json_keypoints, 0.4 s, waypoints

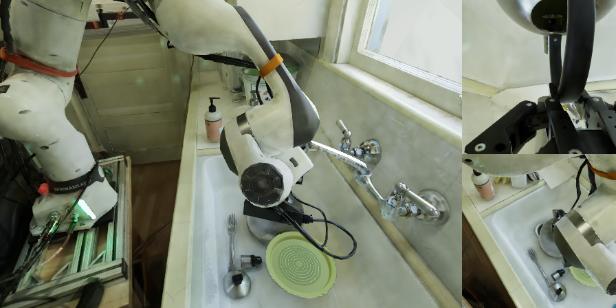R 540 -146 49, 49 63 -60, -79 62 0, 22. Camera 245 -604 509, 25 77 -58, 94 -34 -5
{"arm": {"points": [480.6, -221.2, 121.0, 556.7, -159.2, 48.7, 523.3, -133.0, 48.5]}}

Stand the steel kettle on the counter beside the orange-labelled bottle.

{"arm": {"points": [431.5, -179.0, 219.4, 480.1, -94.6, 148.7, 461.8, -86.5, 148.6]}}
